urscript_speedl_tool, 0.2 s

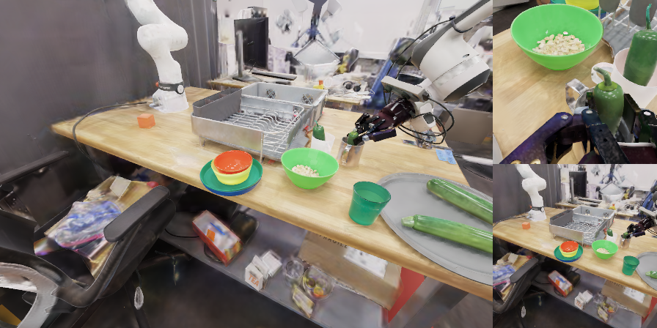R 343 293 616, -84 52 -16, -20 -2 98, 31. Camera 390, 1 54 84, 100 -1 0

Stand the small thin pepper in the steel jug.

speedl(in_tool([-0.011, 0.000, 0.002, 0.00, 0.00, 0.00]), a=5)
rq_move(166)
